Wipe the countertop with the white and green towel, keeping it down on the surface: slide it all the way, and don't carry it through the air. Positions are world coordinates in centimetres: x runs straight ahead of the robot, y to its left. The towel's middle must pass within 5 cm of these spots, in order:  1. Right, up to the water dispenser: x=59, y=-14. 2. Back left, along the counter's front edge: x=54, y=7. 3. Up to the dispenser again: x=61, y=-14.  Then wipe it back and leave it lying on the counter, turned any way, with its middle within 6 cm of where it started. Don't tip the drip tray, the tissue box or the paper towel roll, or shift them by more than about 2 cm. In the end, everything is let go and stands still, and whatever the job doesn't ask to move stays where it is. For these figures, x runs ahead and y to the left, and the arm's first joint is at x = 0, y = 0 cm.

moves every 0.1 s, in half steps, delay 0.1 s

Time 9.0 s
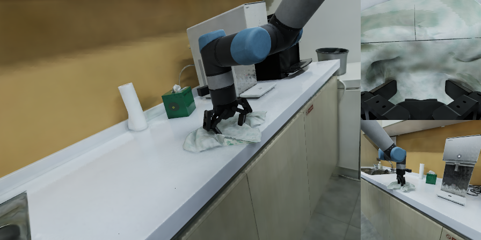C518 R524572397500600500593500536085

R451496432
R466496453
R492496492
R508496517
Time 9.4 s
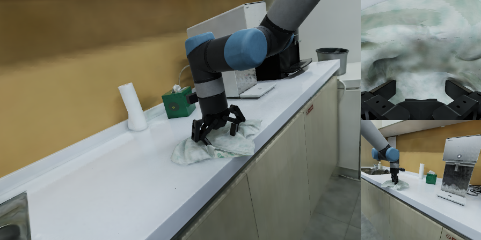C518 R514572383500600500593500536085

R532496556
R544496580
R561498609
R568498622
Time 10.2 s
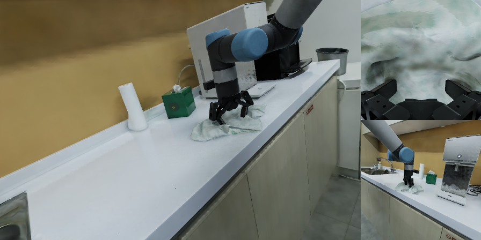C518 R533572416500600500593500536085

R543500576
R529500553
R500500518
R480500501
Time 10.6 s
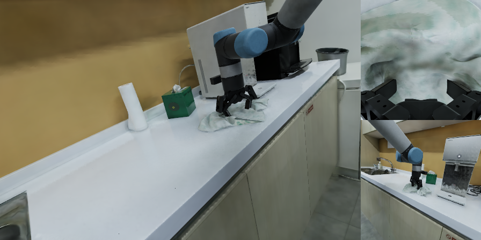C518 R540572429500600500593500536085

R442500479
R417500470
R386500459
R372500452
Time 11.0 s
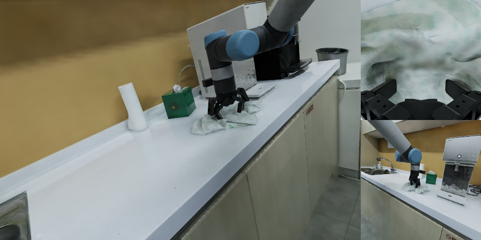C518 R532572426500600500593500536085

R360500449
R360500449
R376500453
R389500458
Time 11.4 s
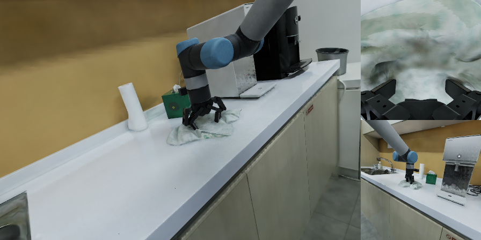C518 R508572417500600500593500536085

R423500471
R443500478
R475500490
R486500495
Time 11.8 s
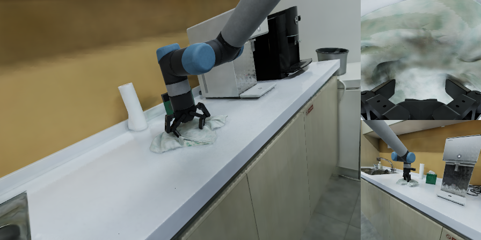C518 R492572411500600500593500536085

hold
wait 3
R500476500
R500452498
R505412495
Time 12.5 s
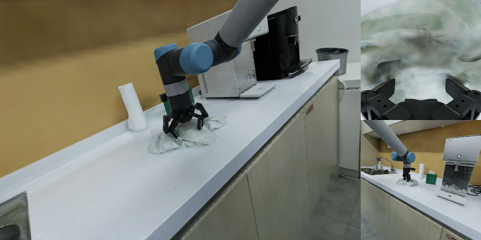C518 R491570411500600500593500536085

R508386492
R520370481
R527372473
R531398468
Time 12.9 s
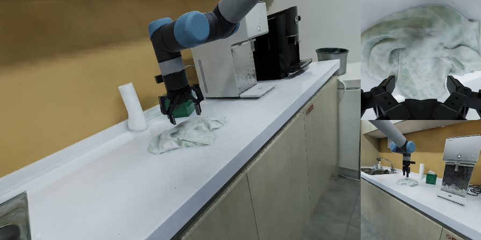C518 R493552408501600499593500536084

R530422470
R519460483
R509478494
R502494501
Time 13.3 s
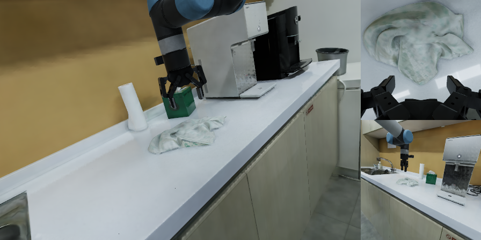C518 R497540403500600500593500536084

R502494501
R502494501
R502494501
R502496501
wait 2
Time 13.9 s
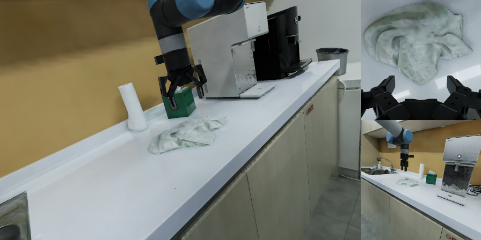C518 R498539403500600500593500536084

hold
hold
hold
hold
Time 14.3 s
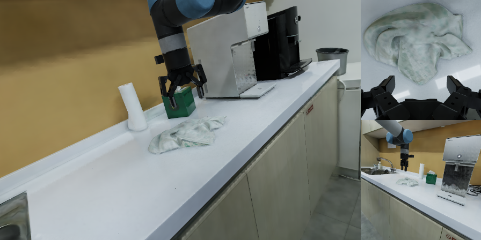C518 R498539403500600500593500536084

hold
hold
hold
hold
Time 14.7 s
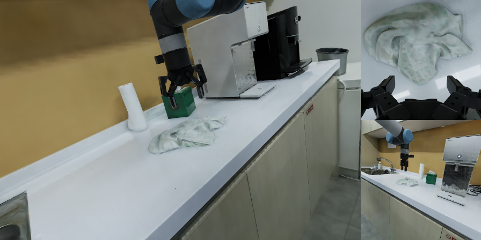C518 R498539404500600500593500536084

hold
hold
hold
hold
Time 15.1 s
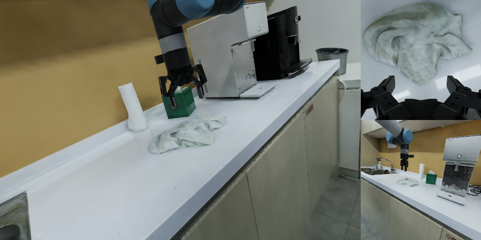C518 R498539404500600500593500536084

done
